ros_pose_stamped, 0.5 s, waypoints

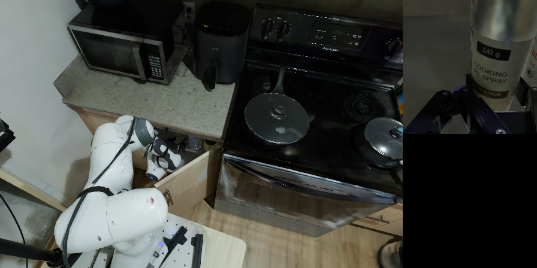R 631 126 -324, 95 -7 -29, -7 -100 1, 53. Camera -63 -241 892, 52 17 -83, 32 -95 0
pose: {position: {x: 0.6305, y: 0.1255, z: -0.3240}, orientation: {x: 0.803, y: -0.025, z: 0.595, w: 0.022}}
gripper: {position: 0.0532}

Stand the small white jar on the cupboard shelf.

pose: {position: {x: 0.6304, y: 0.1281, z: -0.3341}, orientation: {x: 0.803, y: -0.021, z: 0.595, w: 0.018}}
gripper: {position: 0.0134}
